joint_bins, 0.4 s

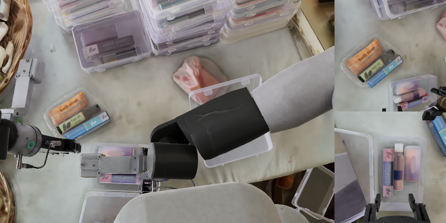R joints 65 14 -109 -111 104 53 -46, 190 74 64, 3 21 -98, 98 -21 -1, 54. L joints -54 77 86 -117 -124 50 28, 259 215 97, -7 -35 -93, -20 -91 36, 22. Camera 108 35 1142, 18 -3 -98, -17 -99 0

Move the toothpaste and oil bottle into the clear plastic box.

134 122 122 130 134 120 126 194 126 126 127 132 122 133 129 80
